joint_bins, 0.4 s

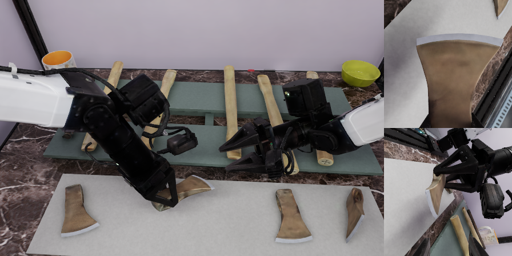R joints 40 114 56 23 -68 -95, 246 -24 121, -30 93 -21, 39 32 87, 43. L joints -50 93 60 -39 24 -8, 170 95 95, -14 -48 -87, -68 -59 44, 35. Camera -120 30 562, 71 4 -70, 5 -100 -1

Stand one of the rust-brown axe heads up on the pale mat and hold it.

128 128 128 128 128 128 115 129 130 125 127 125 126 0
